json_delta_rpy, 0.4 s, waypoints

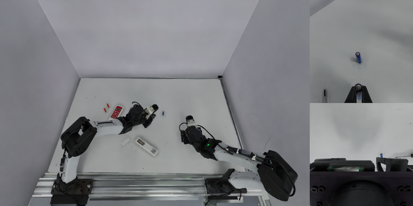R 278 -218 96, 75 13 -65, -19 98 -1, 68. L 387 -21 77, 51 -67 -53, -83 -54 -11, 9. Camera -116 -25 964, 56 -1 -83, -1 -100 0

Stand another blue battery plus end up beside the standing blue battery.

{"right": {"position": {"x": -35.8, "y": 48.2, "z": -10.2}, "rotation": {"roll": 0.6, "pitch": -1.0, "yaw": 10.4}}, "left": {"position": {"x": 14.5, "y": -12.6, "z": 13.2}, "rotation": {"roll": -10.4, "pitch": -2.5, "yaw": 5.8}, "grip": 0.02}}
